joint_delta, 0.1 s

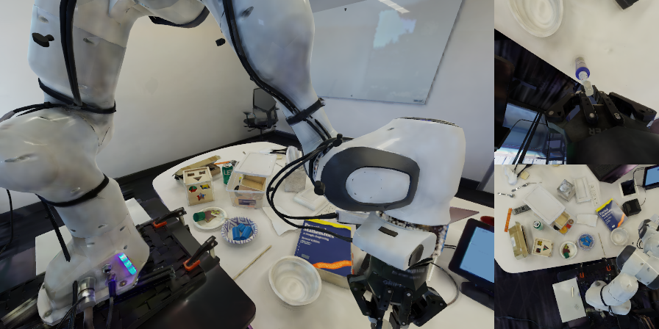R joints -32 29 -25 -121 -5 148 96, 286 -511 228, -19 -14 -97, 54 -84 2, 22. Camera 0 -485 631, 62 65 -44, 72 -70 -2

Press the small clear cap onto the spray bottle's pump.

R502505500482489518492478
